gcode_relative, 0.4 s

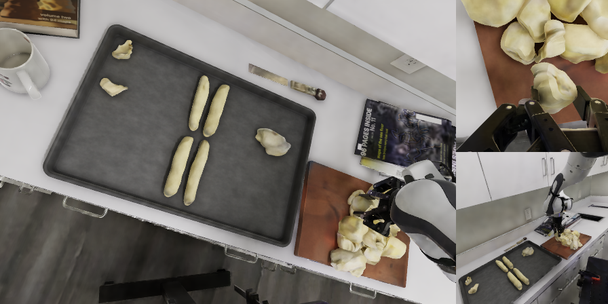R 433 -361 109, 4 0 -100, -87 49 -3, 43. Camera 449 200 724, 19 -32 -93, -7 -95 32

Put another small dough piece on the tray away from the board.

G91 G1 X-0.7 Y0.0 Z-2.1 A0.2 B0.2 C0.0 S2.1
